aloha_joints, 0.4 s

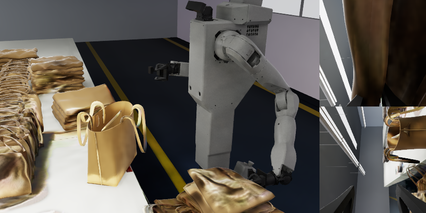R joints 50 -17 -23 148 -127 -38 -12, 299 -191 378, 75 67 4, 2 3 -100, 54. L joints -49 0 39 -86 -95 -34 -56, 111 521 11, 100 2 1, 1 9 -100, 18. Camera 963 1703 909, -32 -88 -34, -94 34 0
[-0.863, 0.004, 0.675, -1.509, -1.652, -0.591, -0.977, 0.20, 0.874, -0.288, -0.393, 2.591, -2.215, -0.668, -0.207, 0.60]

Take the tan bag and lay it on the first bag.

[-0.861, 0.003, 0.661, -1.493, -1.661, -0.578, -0.990, 0.00, 0.874, -0.288, -0.393, 2.591, -2.215, -0.668, -0.207, 0.61]
